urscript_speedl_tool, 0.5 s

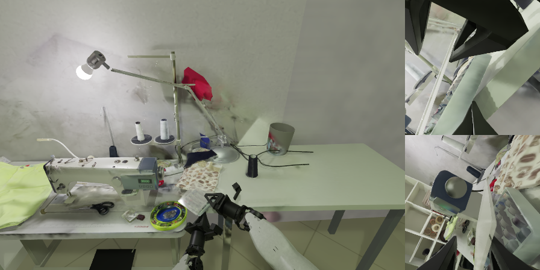R 24 614 632, -76 5 65, 34 88 33, 32. L 1 682 607, 21 -18 96, 66 75 0, 0. Base. Head 0 27. Camera 742, 0 45 89, 100 0 0

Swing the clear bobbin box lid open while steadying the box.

speedl(in_tool([0.013, 0.005, 0.000, -0.14, 0.00, 0.08]), a=5) # right
rq_move(232) # right
speedl(in_tool([0.000, 0.000, 0.000, 0.00, 0.00, 0.00]), a=5) # left
rq_move(255) # left
set_base([0.000, 0.000, 0.000])
set_head([0.00, 0.00])
